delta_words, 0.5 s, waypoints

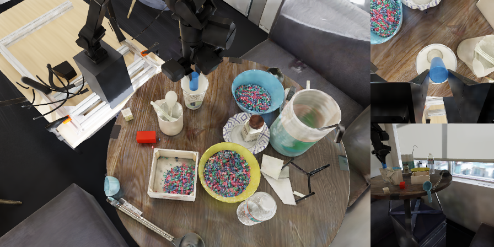R 31 589 466, 7 99 -7, -77 1 -64, 25. Camera 744, 1 89 45, 100 -1 0

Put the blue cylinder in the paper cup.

R right 2 down 30 near 1 tipaway 1 tipleft 1 close 25
